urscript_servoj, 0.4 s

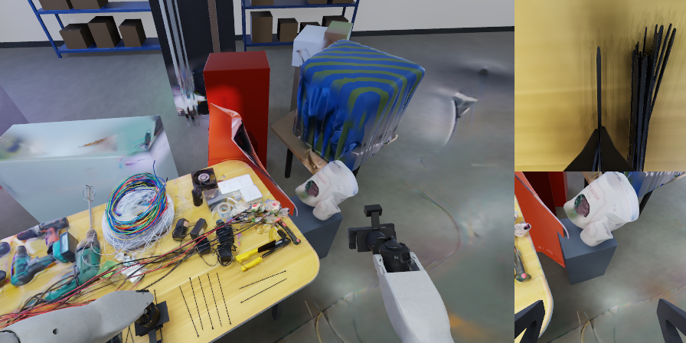R joints 5 -9 0 98 -1 -41 1, 602 -292 292, 79 -7 -61, 2 -99 13, 89. L joints 37 51 -95 -68 -53 -20 29, 395 395 20, 0 -1 -100, -41 91 -1, 2. Torso joints -36. Base. Camera 156 60 1013, 70 0 -71, 0 -100 0
servoj([0.0892, -0.1614, -0.0040, 1.7022, -0.0141, -0.7070, 0.0133]) # right
rq_move(2) # right
servoj([0.6395, 0.8958, -1.6513, -1.1797, -0.9265, -0.3531, 0.5059]) # left
rq_move(250) # left
set_torso([-0.036])
set_base([0.000, 0.000, 0.0000])

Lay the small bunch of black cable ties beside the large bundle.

servoj([0.6395, 0.8958, -1.6489, -1.1797, -0.9269, -0.3545, 0.5072]) # left
rq_move(212) # left
set_base([0.000, 0.000, 0.0005])
